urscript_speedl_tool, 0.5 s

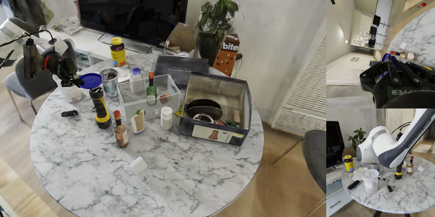R -294 492 623, 77 20 -60, -31 95 -9, 9. Camera 742, 1 70 71, 100 -2 0

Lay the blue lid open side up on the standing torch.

speedl(in_tool([-0.001, 0.001, 0.000, 0.00, 0.00, 0.00]), a=5)
rq_move(255)
